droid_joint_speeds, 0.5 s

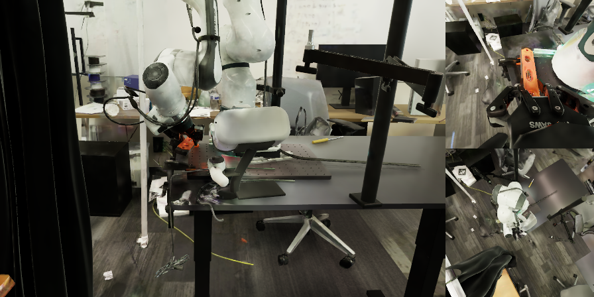R joints 31 3 6 -170 -33 130 -9, 163 15 86, -18 -69 -70, -97 24 1, 37. Camera 75 1127 435, -2 -95 -32, -100 2 0

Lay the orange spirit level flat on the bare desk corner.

[-0.50, 0.08, -0.48, 0.19, -0.01, -0.13, -0.07, 1.00]
